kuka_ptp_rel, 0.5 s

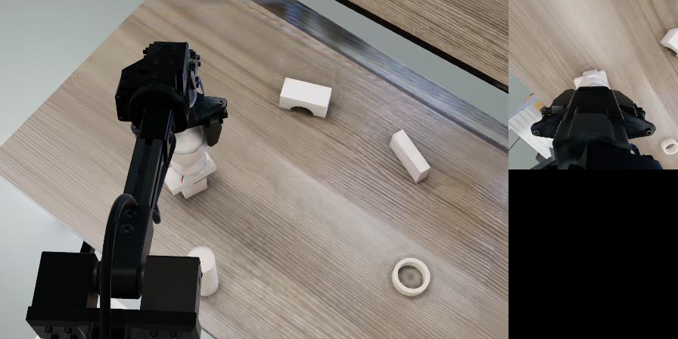R joints 33 4 18 1 66 -20, 250 169 123, 2 1 -100, 80 -60 1, 48. Camera -11 -110 843, 35 24 -91, 58 -82 0

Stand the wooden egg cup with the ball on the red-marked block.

PTP_REL {A1 0.28, A2 0.57, A3 0.85, A4 0.00, A5 -1.31, A6 0.31}
GRIP(37.5)
